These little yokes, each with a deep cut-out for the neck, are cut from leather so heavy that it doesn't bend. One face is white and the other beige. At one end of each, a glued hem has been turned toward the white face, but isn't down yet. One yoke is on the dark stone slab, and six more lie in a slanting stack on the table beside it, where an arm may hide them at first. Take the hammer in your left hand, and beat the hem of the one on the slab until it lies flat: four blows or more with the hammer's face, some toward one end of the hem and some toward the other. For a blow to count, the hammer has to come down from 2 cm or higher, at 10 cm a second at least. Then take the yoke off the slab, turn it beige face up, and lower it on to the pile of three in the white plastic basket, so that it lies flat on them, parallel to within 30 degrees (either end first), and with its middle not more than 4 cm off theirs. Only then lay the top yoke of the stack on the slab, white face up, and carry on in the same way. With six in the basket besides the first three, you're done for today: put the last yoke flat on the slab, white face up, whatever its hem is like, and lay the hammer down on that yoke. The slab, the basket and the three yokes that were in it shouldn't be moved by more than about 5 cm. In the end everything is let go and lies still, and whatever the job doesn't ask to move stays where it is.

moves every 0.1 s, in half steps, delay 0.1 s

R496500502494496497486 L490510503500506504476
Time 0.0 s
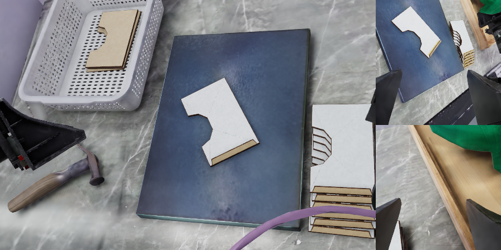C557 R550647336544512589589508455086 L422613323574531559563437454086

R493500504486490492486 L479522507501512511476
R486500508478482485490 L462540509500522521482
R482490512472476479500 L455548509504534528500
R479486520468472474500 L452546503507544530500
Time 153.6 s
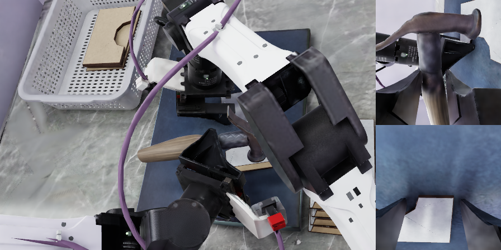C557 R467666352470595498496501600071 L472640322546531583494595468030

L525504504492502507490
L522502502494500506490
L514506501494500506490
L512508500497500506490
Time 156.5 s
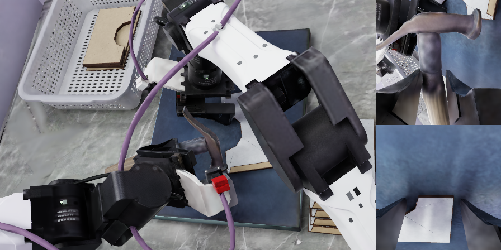C557 R467666352470596498496501600071 L451643321542560568507572431030

L401542472458494498490
L407546471459496500490
L406546474457496501490
L408548477456498499490
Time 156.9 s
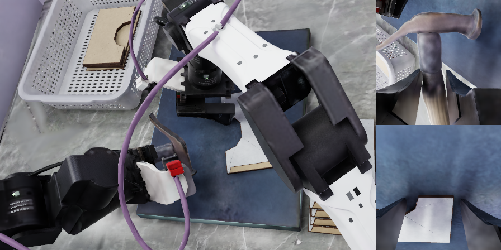C557 R467666352470596498496501600071 L438645321540569560515560421030

L412548477457500501490
L413548482456502499490
L417548481455506497490
L427548483458508498490
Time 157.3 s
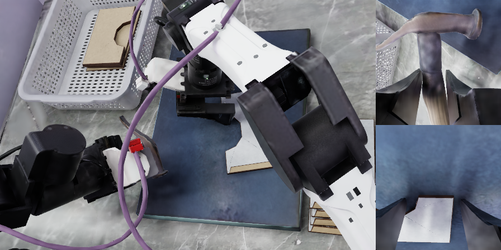C557 R467666352470596498496501600071 L423647323538577551525544414030

L428548480457510496490
L433546477455514493490
L442540477456516490490
L440536482456514490490
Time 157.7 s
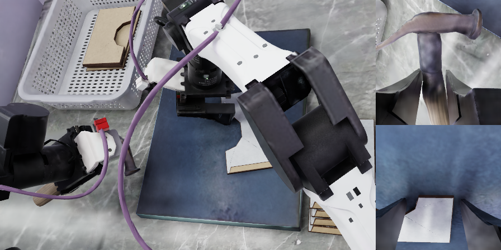C557 R467666352470596498496501600071 L407653326534585540533529410030

L448526485457516484490
L460516490463516482490
L455516493462514480490
L457520487460514476490
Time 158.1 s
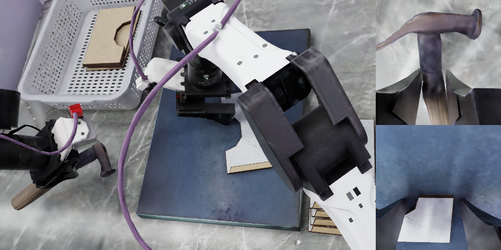C557 R467666352470596498496501600071 L394656328534590525537512408030

L468520483463514477490
L480530477464510476490
L501534472466512475490
L512536471468510474490
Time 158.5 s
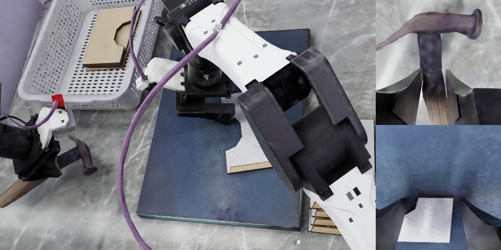C557 R467666352470596498496501600071 L385661330537592511538496408030

L516524471474506478490
L523518471481506478490
L529512473489506479490
L530516475489504479490
